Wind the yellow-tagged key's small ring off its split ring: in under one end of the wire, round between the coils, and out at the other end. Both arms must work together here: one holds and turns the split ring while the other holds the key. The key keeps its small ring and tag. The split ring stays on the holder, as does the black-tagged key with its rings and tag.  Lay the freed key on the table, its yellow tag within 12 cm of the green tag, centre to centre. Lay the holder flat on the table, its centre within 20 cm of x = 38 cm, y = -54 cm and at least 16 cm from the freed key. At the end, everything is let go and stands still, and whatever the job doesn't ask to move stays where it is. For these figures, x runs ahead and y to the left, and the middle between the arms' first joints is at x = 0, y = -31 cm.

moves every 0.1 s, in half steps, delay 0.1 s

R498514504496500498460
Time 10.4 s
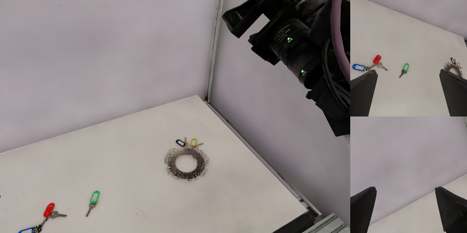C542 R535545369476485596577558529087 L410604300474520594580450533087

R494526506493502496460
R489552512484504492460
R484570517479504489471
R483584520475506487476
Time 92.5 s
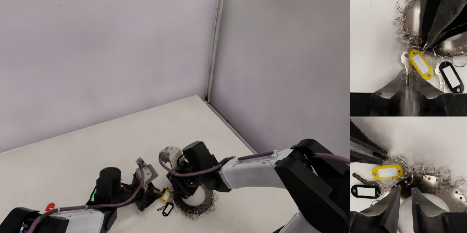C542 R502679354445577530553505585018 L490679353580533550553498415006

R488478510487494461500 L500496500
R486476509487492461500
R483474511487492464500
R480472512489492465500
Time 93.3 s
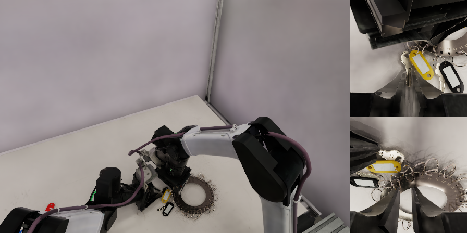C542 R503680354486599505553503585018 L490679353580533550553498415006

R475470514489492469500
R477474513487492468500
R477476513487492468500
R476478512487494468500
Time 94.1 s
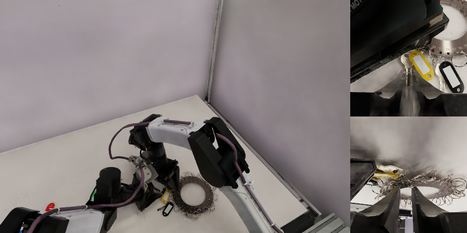C542 R501680355520597485551503586018 L490679353580533550553498415006

R464482517510496507500
R467482514511496508500
R467482514512498511500
R465484515514498512500
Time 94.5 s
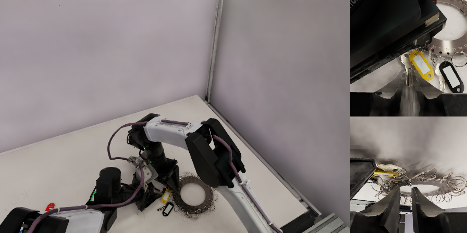C542 R501680355522596484551503586018 L490679353580533550553498415006

R463484519514498512500
R466486518514496512500
R474490515510498510500
R485496510507500508500
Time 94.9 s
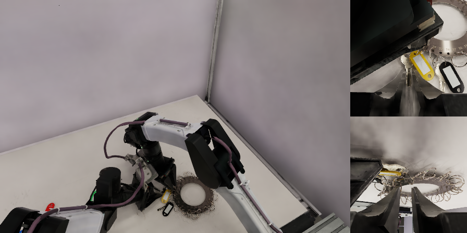C542 R498678356519597488550501587018 L490679353580533550553498415006

R493496510504500505500
R496496507
R497494505
R498494504
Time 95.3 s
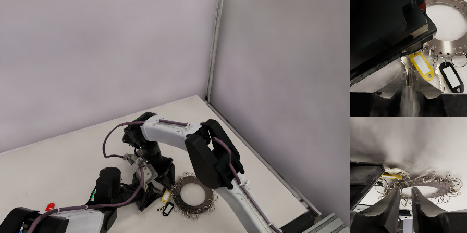C542 R497679357518598489550500587018 L490679353580533550553498415006

R499494502
R499494502
R499494502
R499494502
R500494500
R500496500
R500496500
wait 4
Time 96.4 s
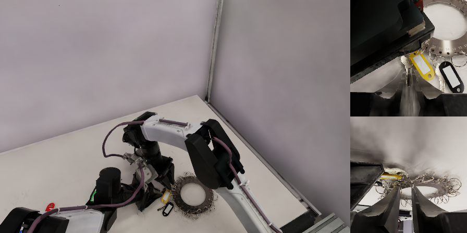C542 R497678357517598490550500587018 L490679353580533550553498415006

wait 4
R495502504504500509500
R489502508508500518500
R490500510516500529500
R491502509520500535500
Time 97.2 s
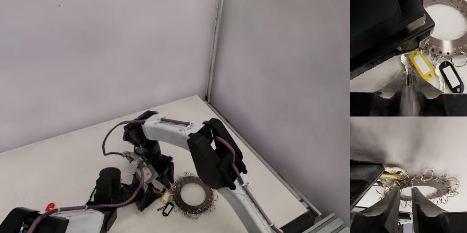C542 R496677358513599493550499587018 L490679353580533550553498415006

R494506511521498541500
R492508519522498543500
R491514520521498545500
R488514523521498545500
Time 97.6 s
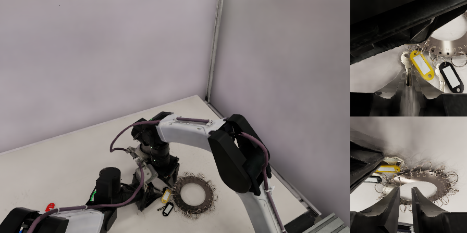C542 R499674358496600506550497586018 L490679353580533550553498415006

R483516518520496547500
R480514517522496548500
R480514512522496548500
R481514510523496546500
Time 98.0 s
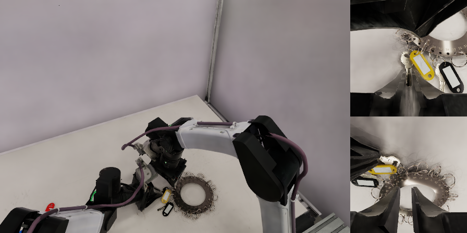C542 R500674357478596516551498586018 L490679353580533550553498415006

R484516509518496539500
R486516509514496530500
R488516510508496523500
R489522508503496515500
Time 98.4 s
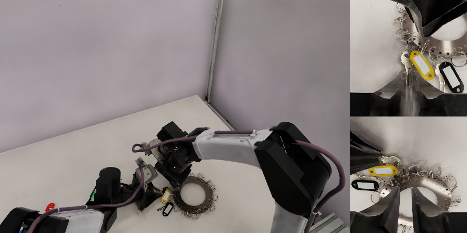C542 R500674357465591523551498586018 L490679353580533550553498415006

R490524506502496510500
R491528504501496507500
R493532501499496506500
R496534498497496505500
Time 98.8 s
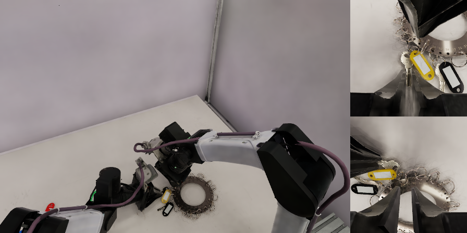C542 R499674358462589525551498586018 L490679353580533550553498415006

R496536498497496505500
R496534498497496505500
R496536498496496503500
R496532498496496503500
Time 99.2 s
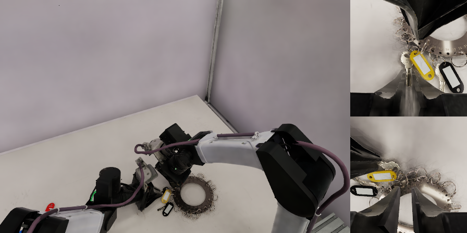C542 R499675358462589525551498586018 L490679353580533550553498415006

R496532498496496503500
R496532498496496503500
R496532498496496503500
R499530497
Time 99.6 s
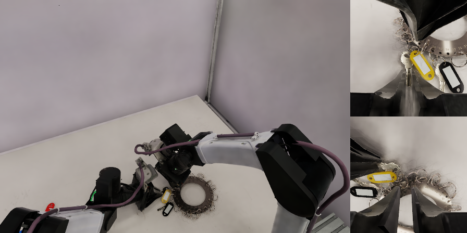C542 R499676358461588525551498586018 L490679353580533550553498415006

R501524498
R500514500
hold
hold
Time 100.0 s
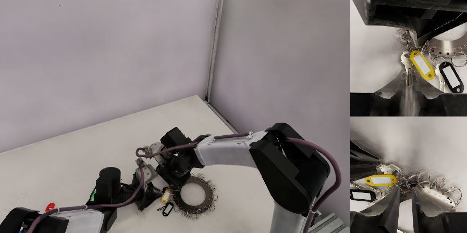C542 R499679358460589523550500587018 L490679353580533550553498415006

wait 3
R501500498
R499502497
R498500495498500499495
R497498494498500499495
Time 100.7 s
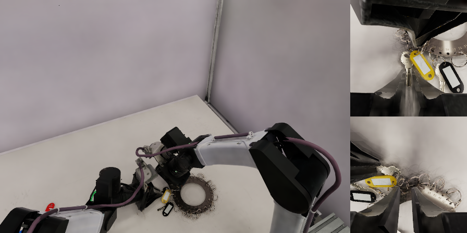C542 R499679358460589523550500587017 L490679353580533550553498415006

R496496491 L498500499
R495494488 L497500496
R491494486 L497500496
R492494485 L496500495
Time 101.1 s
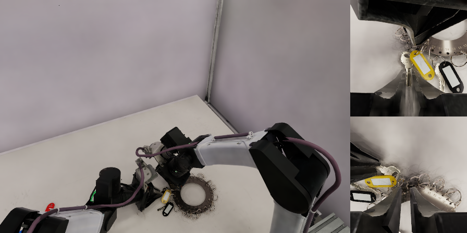C542 R499679358460589523550500587014 L490679352580533550553497415006

R494494486 L496498495
R492496485 L496496495
R494496486 L496496498
R494498486 L497494501
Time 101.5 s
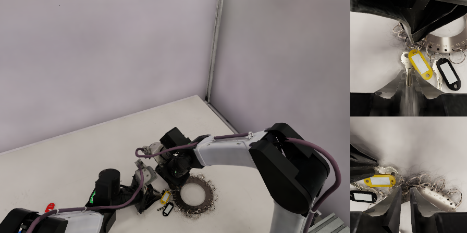C542 R498679358460589523549500587014 L490680351580534549553497415006

R495498488 L498494504
R497498489 L498494504
R497498489 L498494504
R497498489 L498494504
R498498490 L501494503
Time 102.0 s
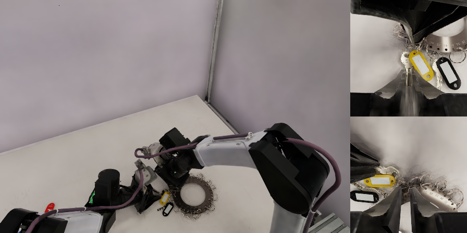C542 R497679357459589522549501587014 L489680351580534550554497416006

R501498494 L502494501
R504498497
R504498497
R504498497
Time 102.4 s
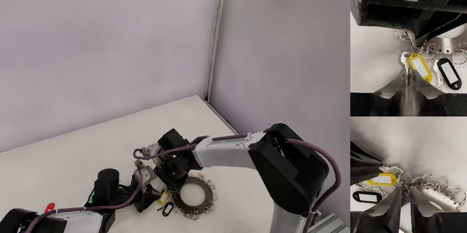C542 R497679356460589523550500586014 L489679352580533550554498416006

R503498499
R503496499
R500496500
R500496500
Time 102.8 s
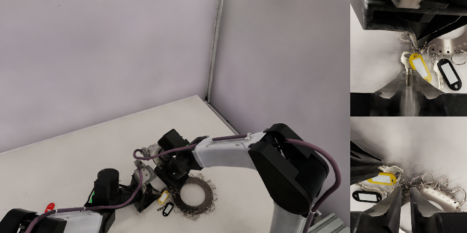C542 R498679356461589523550500586014 L489679352580533550554498416006

R500496500
R499496502
R499496502
hold
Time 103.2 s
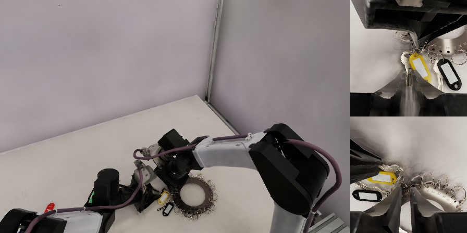C542 R498679356461589522550500586014 L489679352580533550554498416006

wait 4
R500498496497498501500
R503496490494496499500
R503494486481490501500
R502490483470484502500
R497488489461478504500
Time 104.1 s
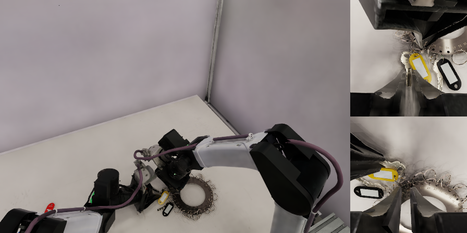C542 R499678353461591517548504588014 L489679352580533550553498415006

R492490498456474506500
R496504495451472503500
R499510488446470503500
R500508482446470503500
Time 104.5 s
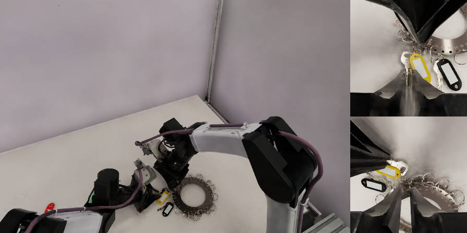C542 R497677356459591497539521590014 L489679352580533550553498415006

R500502482447470506500
R501500480447470506500
R504498480445470505500
R504498480445472505500
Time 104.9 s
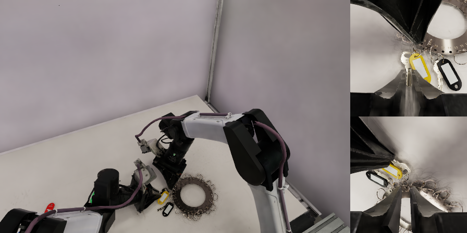C542 R496677357459588474527539588014 L489679352580533550553498415006

R505498478443472506500
R506500476447476506500
R505502478452478506500
R506500476459482505500
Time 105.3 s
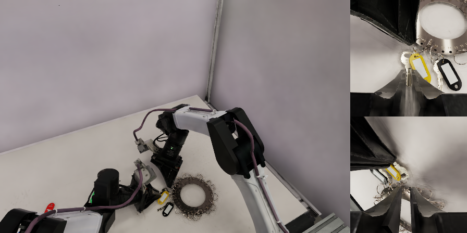C542 R495679358464581454516555582014 L489679352580533550553498415006

R503500481468488505500
R501502485477492506500
R502500488481496506500
R503500490484500505500
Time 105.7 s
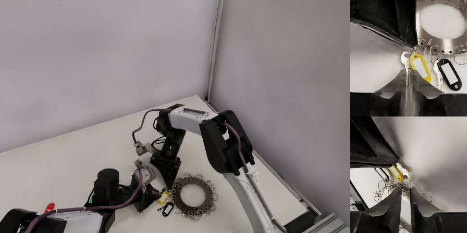C542 R495679357466577446510560579014 L489679352580533550553498415006

R502502492484502505500
R502502492485502503500
R502502492485504503500
R502502492485504503500
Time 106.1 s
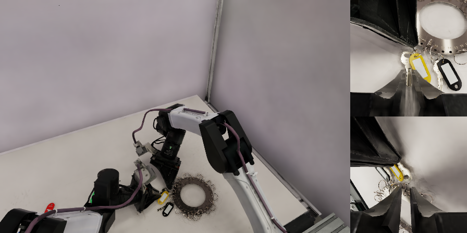C542 R495679356466576445509561579014 L489679352580533550553498415006

R501502494487504502500
R502500496492502502500
R499498497
R496496498
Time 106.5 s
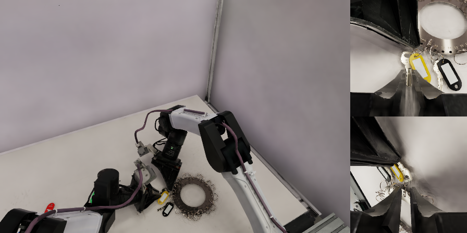C542 R495680356464572441510566575014 L489679352580533550553498415006

hold
hold
hold
hold
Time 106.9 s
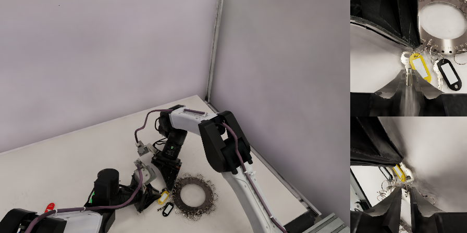C542 R495679356464572441509566574014 L489679352580533550553498415006

R502500501
R503502499
R503502499501500498495
R503502499501500498495
R503502499501500498493
R503502499501500498495
R503502499501500498495
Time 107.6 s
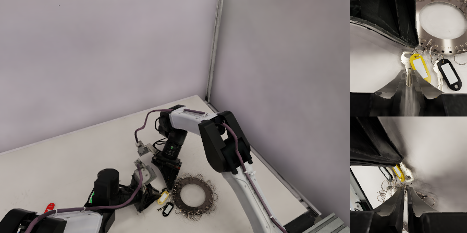C542 R495679356464572441509566574005 L489679352580533550553498415006

R503502499501500498495
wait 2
R503504504507500495504
R502506508515502490500 L499500502
R502506510526506482500 L497500501
R500504516535508476500
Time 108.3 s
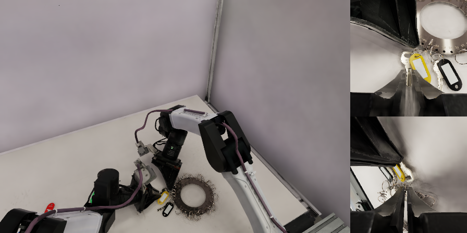C542 R496679355464573442513566574005 L489679352580533550553498415006

R500504518542508472500
R496502520545508470500
R496502520545512470500 L498500499
R497500523545514470500 L498502499
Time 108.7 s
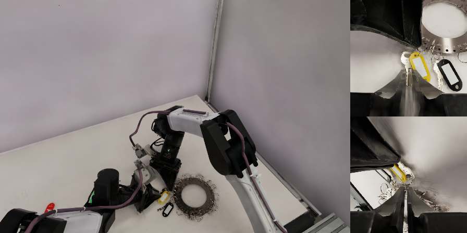C542 R496679355472584453521553582005 L489679352580533550553498415006

R498500526545516470500 L496502500
R498500526545516470500 L496502498
R498500526545516470500 L496500500
R498498526547516471500 L496502500
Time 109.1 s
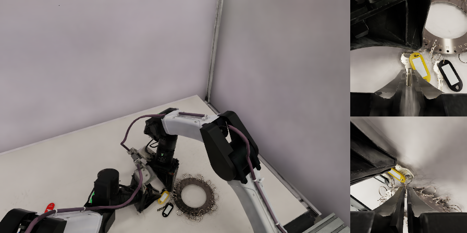C542 R495679354484594469533534588005 L489679352580533550553498415006

R498498526547516471500 L494502499
R499498527547516471500 L494502499
R498498526546516473500 L494502499
R498498526546518473500 L494502499
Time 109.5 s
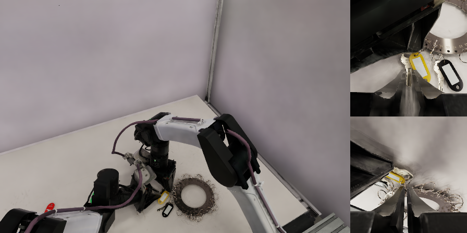C542 R495680354497599485540515590005 L489679352580533550553498415006

R494498524541516479500 L496502498
R491500520535514485500
R492498519527512492500
R493498517520508497500
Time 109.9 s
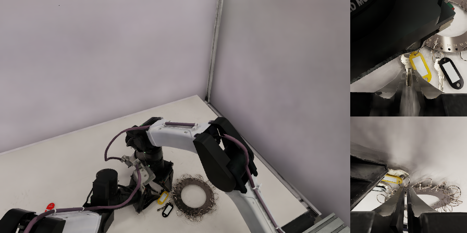C542 R495680355506600497545500589005 L488679351580533549553498415006

R492498514514504499500
R493498512513502500500
R493498512512502499500
R493498512512502499500
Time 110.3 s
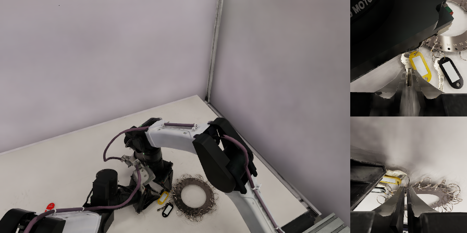C542 R495680355507600499547498588005 L488679351580533549553498415006

R493498512512500499500
R494498511509500500500
R494498508506500501500
R494498506
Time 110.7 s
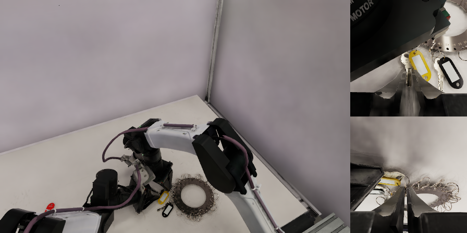C542 R495680356509600502547494588005 L488679351581533549553498415006

R495498504
R495498504
R496500503
R496500503
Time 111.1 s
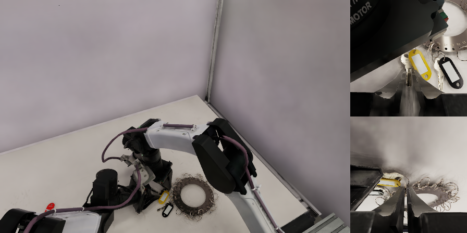C542 R495680357509600503547493588005 L488679351580533550553498415006

R496498503
R496500503
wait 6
R497498501501500503514
R497496501501500503506
hold
R509494491497500496495
R508494493500500504500
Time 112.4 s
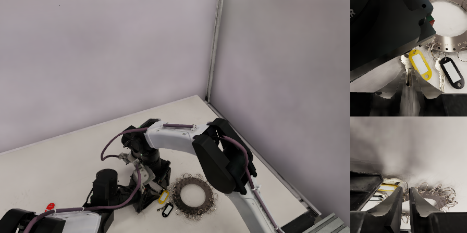C542 R492680358505600506547492588011 L488679352580533550554498416006

R503492495504500514500
R502488496511498526500
R497482496516498538500
R497482496519496546500
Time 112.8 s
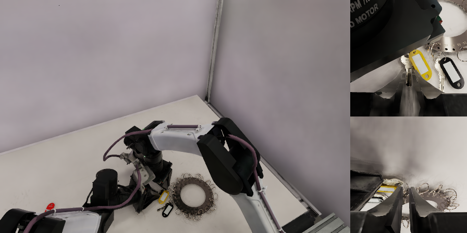C542 R493680358496599512548491587011 L488679352580533550553498415006

R496482495518496548500
R492486498518494551500
R489492499518494551500
R491496504521496550500
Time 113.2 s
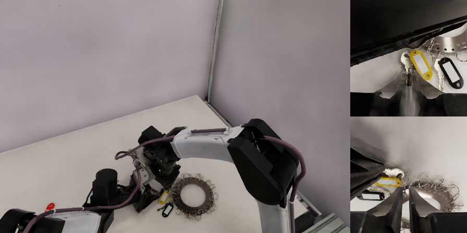C542 R495677355474594521549494587011 L488679352580533550553499415006

R490494510523498551500
R486490513524496553500
R485488515524496553500
R485486515524496553500
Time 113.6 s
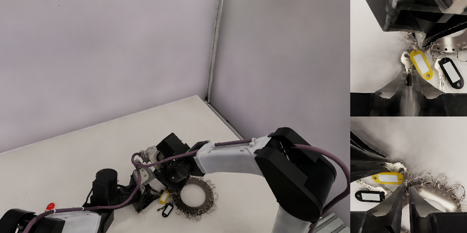C542 R497678354455584529550497586011 L488679352580533550553499415006

R486486513525496552500
R488490510520496540500
R489490508514498530500
R488492510508498523500
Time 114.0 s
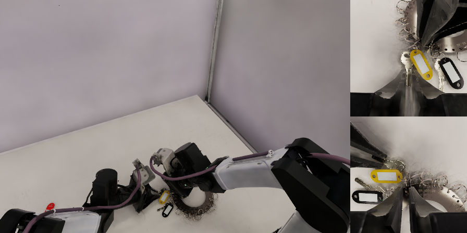C542 R498678354442573535550498587011 L488679352580533550553498415006

R494498506505500516500
R499502502501500512500
R500502500499500506500
R497498501499500506500
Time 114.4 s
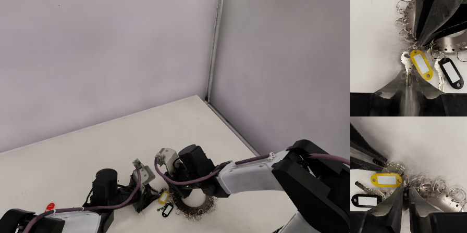C542 R497678355437568538550498587011 L488679352580533550553498415006

hold
hold
hold
R503504499
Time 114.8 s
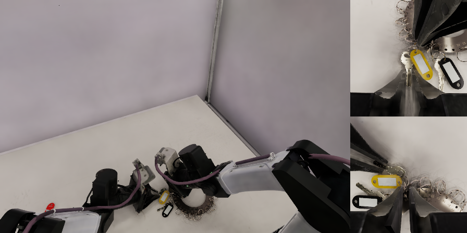C542 R497677355436567538549498587011 L488679352580533550553498415006

R502504496
R501504498
hold
hold
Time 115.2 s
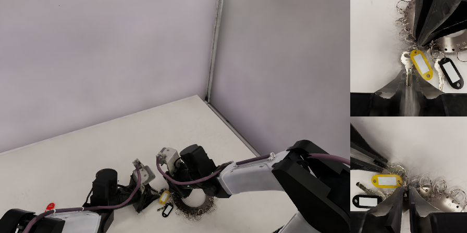C542 R497678355435566537550500587011 L488679352580533550553498415006

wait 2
R503502499501500503500
R504502497505500507500
R506502497505500512500
R504496497509500514500
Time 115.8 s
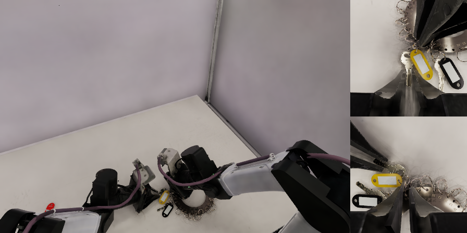C542 R498679354434564538550500587011 L488679352580533550553498415006

R500492500508500511495
R497494501505500507495
R496494503503500504495
R496494503501500503495
